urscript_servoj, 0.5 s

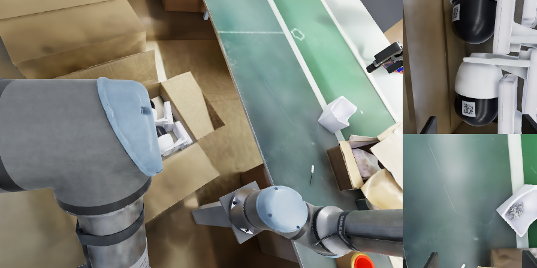R joints -137 -90 -86 -94 90 -33, 235 -729 346, 0 1 -100, -26 -96 -1, 87. L joints -104 -131 -119 -28 109 -25, 445 115 -151, -5 35 -93, 15 -92 -36, 87. Camera 123 54 727, 25 -36 -90, -41 -88 24
servoj([-2.3981, -1.5775, -1.4935, -1.6451, 1.5750, -0.5678]) # right
rq_move(2) # right
servoj([-1.8193, -2.2896, -2.0848, -0.4939, 1.9075, -0.4439]) # left
rq_move(1) # left

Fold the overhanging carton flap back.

servoj([-1.7852, -2.2539, -2.1190, -0.4813, 1.9129, -0.4092]) # left
rq_move(0) # left
